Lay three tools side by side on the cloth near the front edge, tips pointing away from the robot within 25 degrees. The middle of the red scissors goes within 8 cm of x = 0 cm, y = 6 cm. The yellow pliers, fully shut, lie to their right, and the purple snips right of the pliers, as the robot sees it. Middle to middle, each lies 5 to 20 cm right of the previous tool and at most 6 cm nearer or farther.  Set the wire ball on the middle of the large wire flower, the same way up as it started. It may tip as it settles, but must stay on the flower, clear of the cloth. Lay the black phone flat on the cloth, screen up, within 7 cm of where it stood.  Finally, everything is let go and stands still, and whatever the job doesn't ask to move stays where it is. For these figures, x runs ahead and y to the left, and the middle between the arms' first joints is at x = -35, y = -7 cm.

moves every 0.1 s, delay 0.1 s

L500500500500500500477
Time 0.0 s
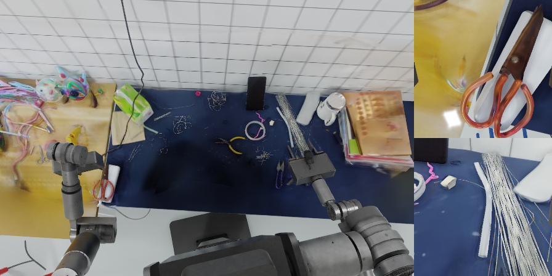C573 R588801337479539590597498523080e632774193 L380799309500600501597500524080e386776251

R497497500 L500499501500500500476
R497497500 L500498501500500500491
R498498500
R498498500
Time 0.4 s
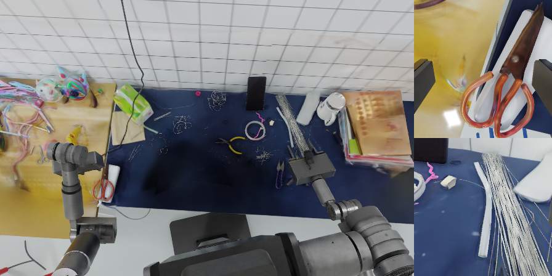C573 R588801337479539590597498523080e632774193 L380799309500600501597500524058e385776250

R498498500
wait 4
L502500498501502500500e495501496
L508499492502506501500e483502489
L515499481502512501500e470502480
L520502470500516501500e463500475
L519505464497515501500e466499477
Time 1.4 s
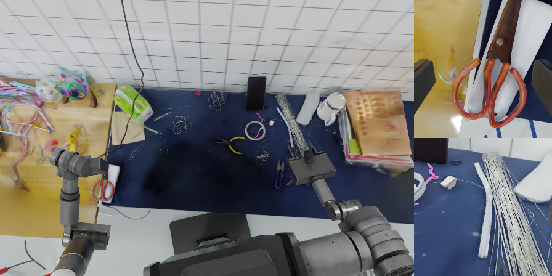C573 R588801337479539590597498523080e632774193 L386799304501600503599499512058e378777246

L512505471497511501500e477498483
L504503486499505500500e490499492
L500501496
hold
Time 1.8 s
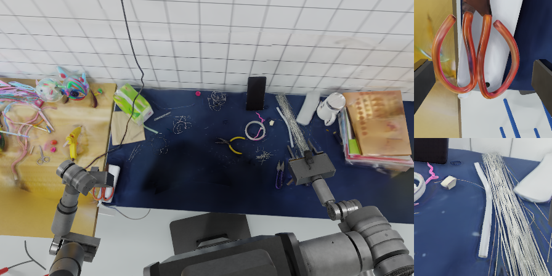C573 R588801337479539590597498523080e632774193 L391800295500600500600500499058e370776240

hold
hold
L499505499500500500475
L498510497500500500475
L497513495499500500491
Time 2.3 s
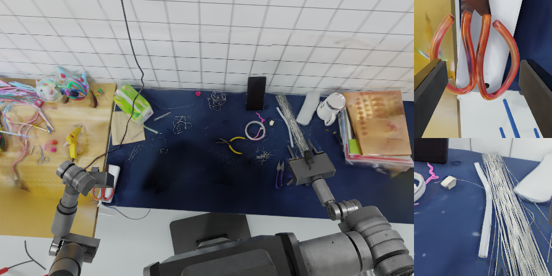C573 R588801337479539590597498523080e632774193 L391801295501600501600499499040e369777239

L497513495e484497488
L497513495e482496487
L494513494
L496514495
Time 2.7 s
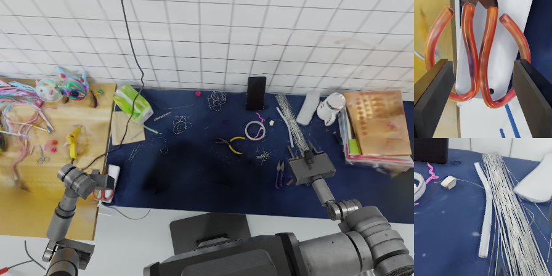C573 R588801337479539590597498523080e632774193 L390806293501600501600499499035e365776235

L498514497
L499513498
L500512499
L500510499e495499495
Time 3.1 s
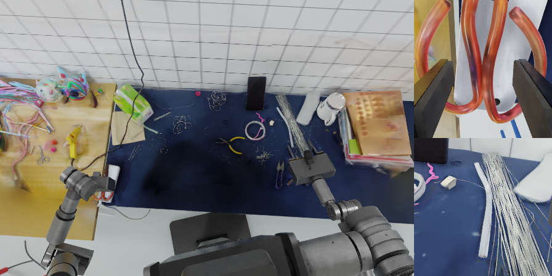C573 R588801337479539590597498523080e632774193 L389811292501600500600499499035e364777231

L500507499e495499496
L498505499
L500505499
L500503499500501500466
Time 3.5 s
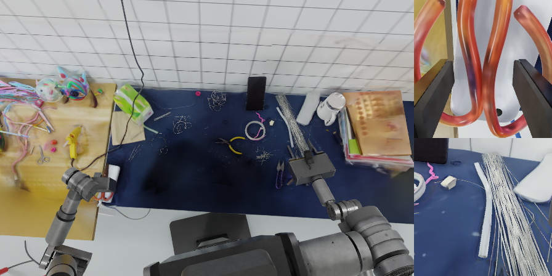C573 R588801337479539590597498523080e632774193 L389814292501600500600499499035e363777229

L500501500500501500466
L500500500500500501483
L500500500500500500483
L500500500500500500483
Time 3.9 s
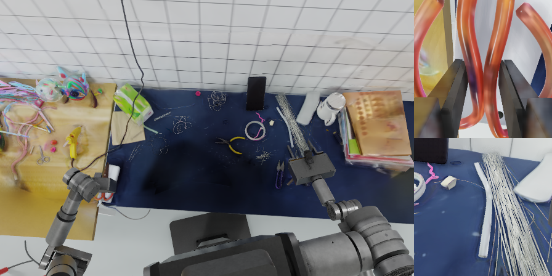C573 R588801337479539590597498523080e632774193 L389815292501600500600499498018e363777229

L499494500
L500488500
L500485501
L500487501
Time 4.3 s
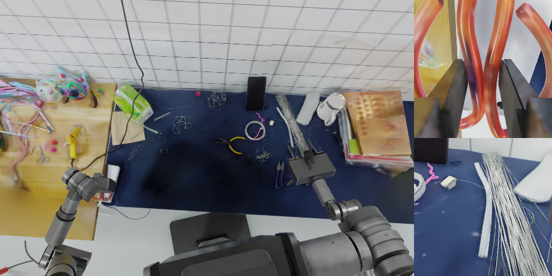C573 R588801337479539590597498523080e632774193 L388812291500600499600500498018e363777230

L500488501
L501486501
L501485502
L500490502e492492505
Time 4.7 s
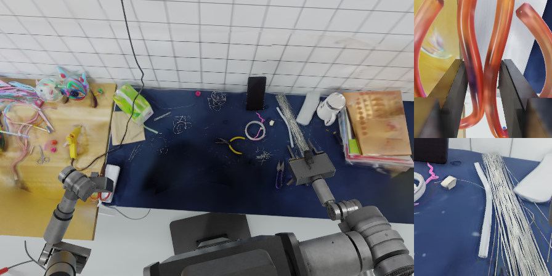C573 R588801337479539590597498523080e632774193 L388807291499600499600501498018e362775233

L500496501e491494501
L498499500
hold
hold
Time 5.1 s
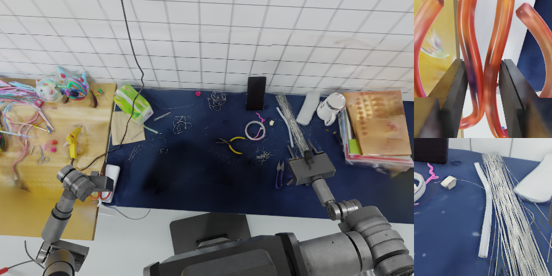C573 R588801337479539590597498523080e632774193 L389805292500600500600500498018e361774235

hold
L505501500e502501502
L520505502499498499490e509503507
L540509503498497498490e519506515
L557511504497496498490e529507521
L570510503498496499490e536507526
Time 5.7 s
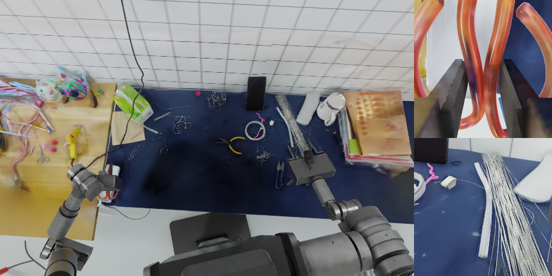C573 R588801337479539590597498523080e632774193 L399808292501600498600499503018e366775238

L579507501499496499490e541506528
L581504498499497499490e545504528
L579500496501497500490e546501527
L572497494502497501490e543499525
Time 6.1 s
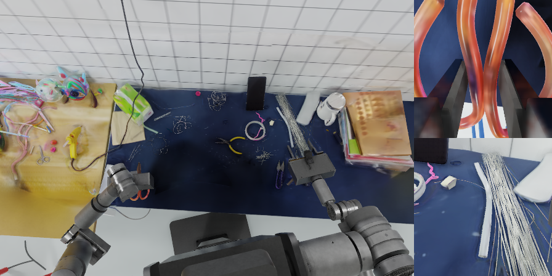C573 R588801337479539590597498523080e632774193 L430811292501600496599499512018e382777248

L561495493503499501490e538497521
L546494494503499501490e530497515
L528496496e519497509
L513498499e508499504
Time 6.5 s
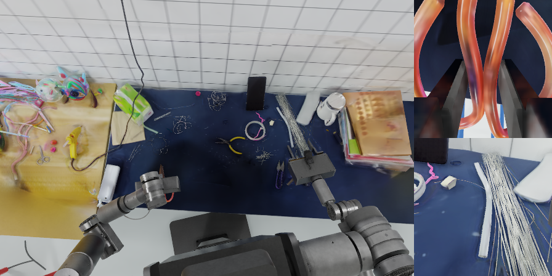C573 R588801337479539590597498523080e632774193 L452810289500600499599500515018e395777256

L503499500
hold
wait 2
L500506500
L500511500
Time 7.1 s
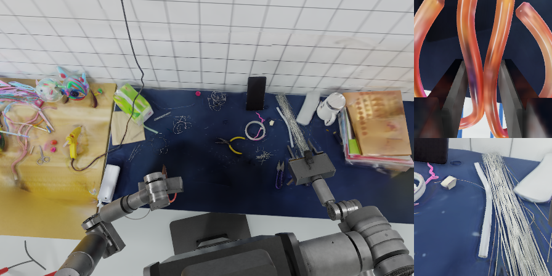C573 R588801337479539590597498523080e632774193 L454809289500600500599500515018e397777256

L499513500e508513484
L499514499e513516480
L503514496
L502513497
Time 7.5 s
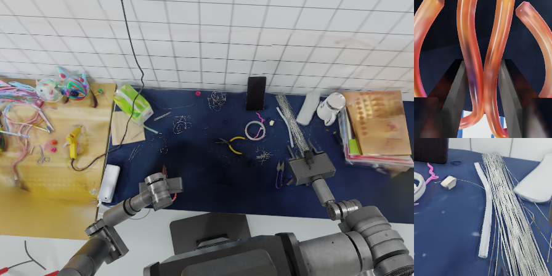C573 R588801337479539590597498523080e632774193 L453815289500600500599500515018e399780252

L500513499e508510485
L499512499e511512482
L502511497
L501509498
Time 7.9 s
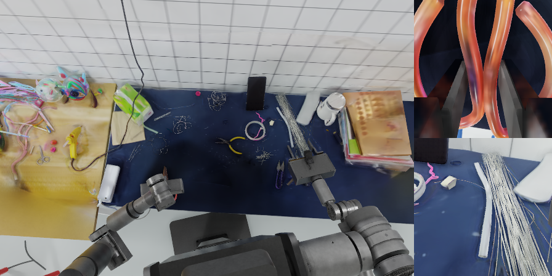C573 R588801337479539590597498523080e632774193 L453819289500600500599500515018e402784247

L500506499e508507489
L500505500e512507488
L503503498500500499514
L501501499500500500512
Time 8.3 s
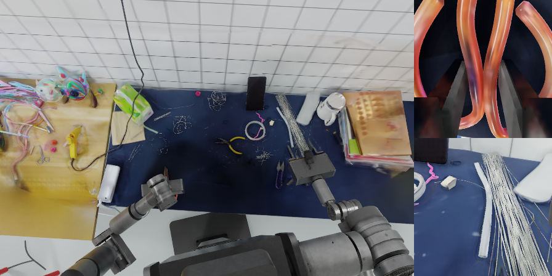C573 R588801337479539590597498523080e632774193 L453822289500600500599500515021e404786243

L500501499500500500506
hold
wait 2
L500494500
L500488500
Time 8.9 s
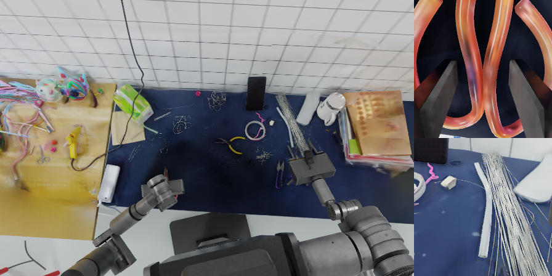C573 R588801337479539590597498523080e632774193 L453822289499600500599500515031e405786243

L501485500
L501485501e511499503
L501491501e509500501
L502491500500500499530
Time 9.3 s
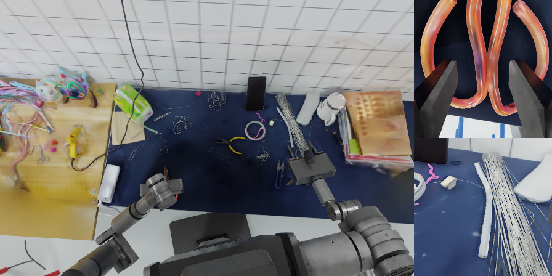C573 R588801337479539590597498523080e632774193 L453817289499600500599501515031e407785245

L501488500500500500530
L501486501500500500513
L501488501
L501494501
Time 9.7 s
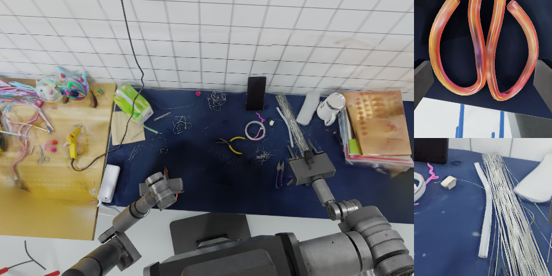C573 R588801337479539590597498523080e632774193 L453812289499600500599501515061e410785246

hold
hold
hold
L494499504e497500501
L477498513500499501500e490498503
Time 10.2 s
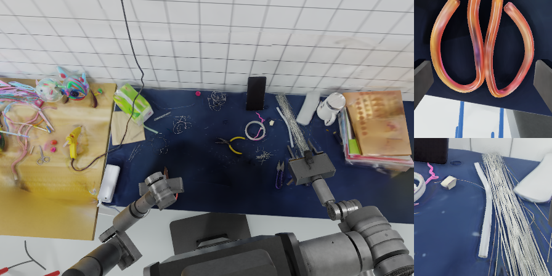C573 R588801337479539590597498523080e632774193 L453811289499600500599501515061e410784247

L456496523499498502500e482495506
L439493530499497502500e475493508
L427488532500496501500e470491509
L422485530500495500500e468489509
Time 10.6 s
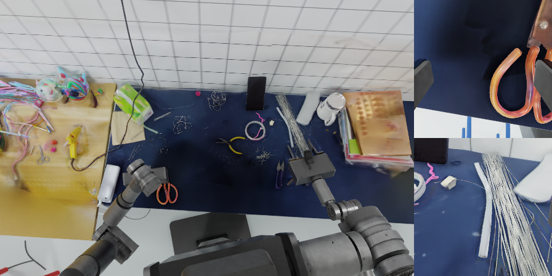C573 R588801337479539590597498523080e632774193 L435808299499600499599501516061e403782249

L423482525500495500500e470488508
L432481519501496499500e474489507
L447484513502497498500e480491504
L467490507e488495502
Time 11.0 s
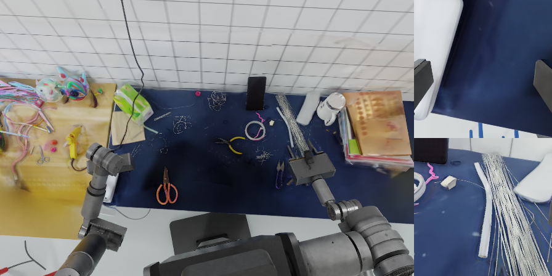C573 R588801337479539590597498523080e632774193 L406802308500600500598500520061e392778252

L487496503e495498501
L497499501
hold
hold
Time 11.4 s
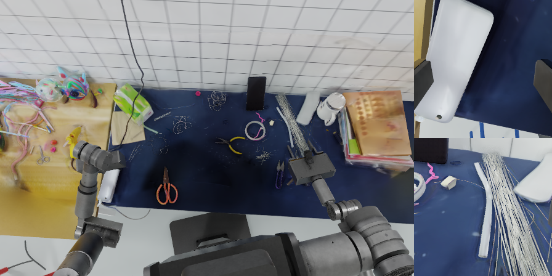C573 R588801337479539590597498523080e632775193 L400800310501600500598499522061e390777253

hold
R496501501e499502502
R487504504498498502500e498506508
R474507507497495504500e497512517
R462508510496493505500e496517526
R450510512494490505500e494521535
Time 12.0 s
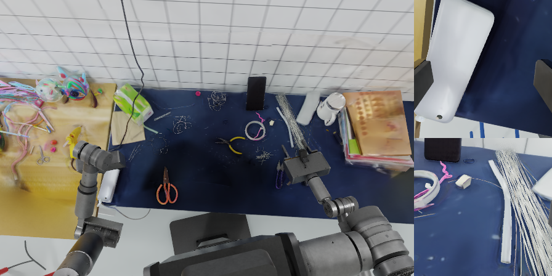C573 R580803338474541587596503527080e631778198 L400800310501600500598499522061e390777253

R440508513494487505500e493524545
R432506513494485505500e492524552
R426504510493483503500e490523560
R423501507493480501500e489520567
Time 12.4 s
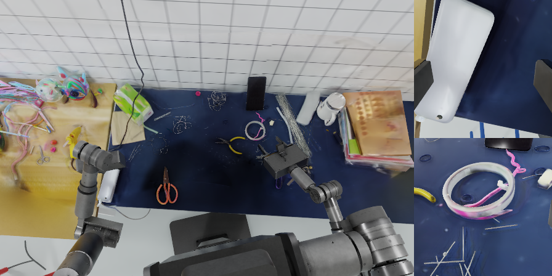C573 R554808342455548575588513545080e628787216 L400800310501600500598499522061e390777253

R425498503494478499500e489515572
R431498499494477496500e489509576
R439498497495476493500e489503579
R450498497496476490500e489496580
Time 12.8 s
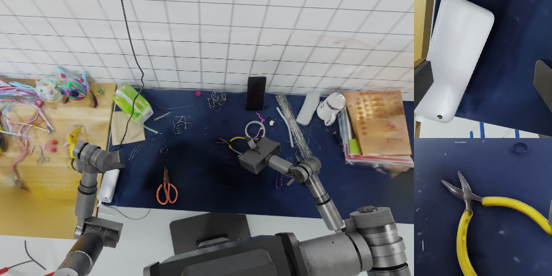C573 R524810340436558550570518569080e624792245 L400800310501600500598499522061e390777253

R463499496497477488500e490489578
R476498499498479486500e491482576
R489499502499481483500e491476572
R500497507500483482500e492472568
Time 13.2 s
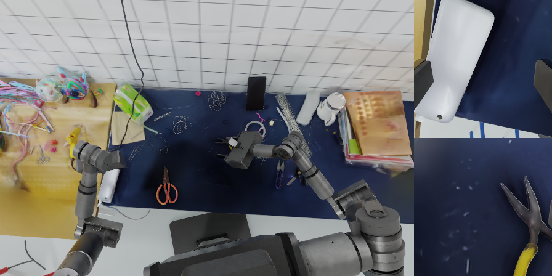C573 R511812336436573524547512588080e620787275 L400800310501600500598499522061e390777253

R509496511500486482500e493469561
R516494514500488483500e495467553
R519492515500490485500e496468546
R520491516501493486500e497470537
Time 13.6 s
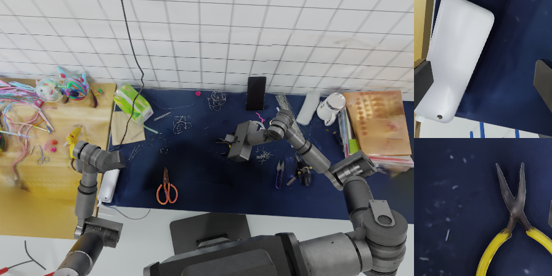C573 R515811338453588510530505595080e617776299 L400800310501600500598499522061e390777253

R518491515501495488500e497475529
R514492512500497492500e498481521
R508495507500498496500e500488512
R503498504e500495505
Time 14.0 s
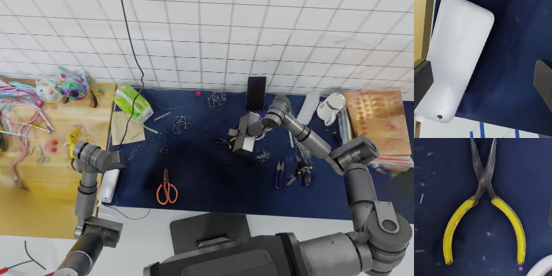C573 R522808343466594507523501597080e616767310 L400800310501600500598499522061e390777253

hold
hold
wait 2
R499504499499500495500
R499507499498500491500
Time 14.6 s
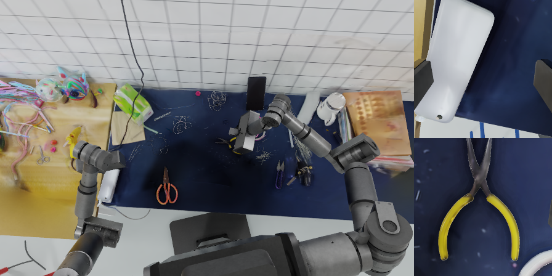C573 R523809344468594507523501597080e615765311 L400800310501600500598499522061e390777253

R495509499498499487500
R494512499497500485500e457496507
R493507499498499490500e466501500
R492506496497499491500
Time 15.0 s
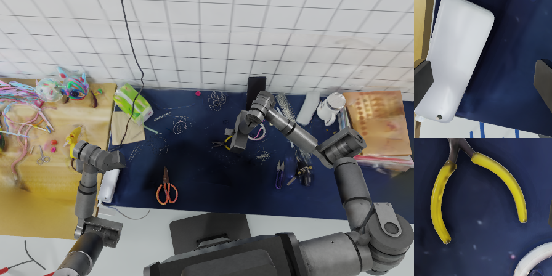C573 R522813344486599504523499597080e603763315 L400800310501600500598499522061e390777253

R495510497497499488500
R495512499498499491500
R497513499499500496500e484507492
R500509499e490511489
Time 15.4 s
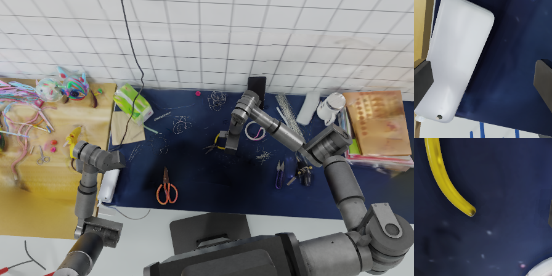C573 R521817344499600500522500597080e593762315 L400800310501600500598499522061e390777253

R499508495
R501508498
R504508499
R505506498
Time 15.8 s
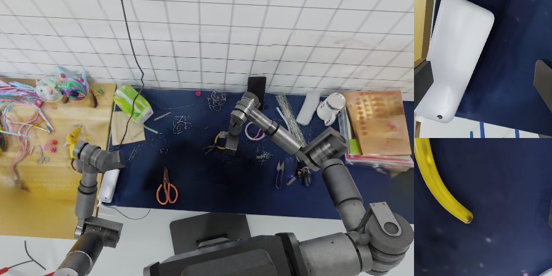C573 R521820343500600500523500597080e591765312 L400800310501600500598499522061e390777253

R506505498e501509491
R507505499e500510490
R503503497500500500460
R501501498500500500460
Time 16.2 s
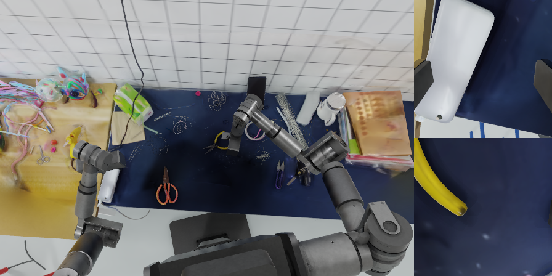C573 R524822343500600500523500597071e592767310 L400800310501600500598499522061e390777253

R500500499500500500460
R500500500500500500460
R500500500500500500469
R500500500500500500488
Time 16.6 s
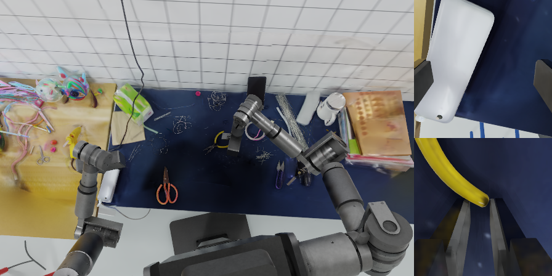C573 R524822343500600500522500597006e592768310 L400800310501600500598499522061e390777253

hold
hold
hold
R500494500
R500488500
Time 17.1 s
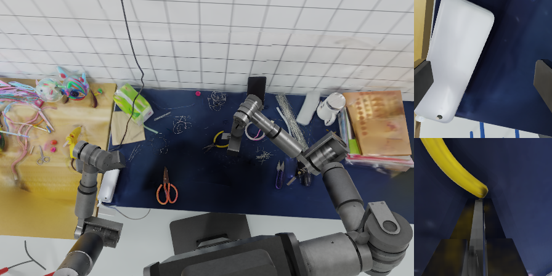C573 R524822342500600500522500597000e592768310 L400800310501600500598499522061e390777253

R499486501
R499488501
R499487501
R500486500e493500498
